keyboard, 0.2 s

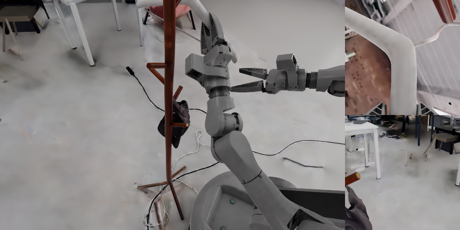R 264 557 662, -83 36 43, 47 0 89, 119. L 116 317 657, -6 -40 92, 45 -83 -33, 29. Camera 1563, 0 76 65, 100 -1 0

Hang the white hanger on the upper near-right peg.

R> a4 f4 w1 q2 l1 x40 L> a6 f5 s7 x29
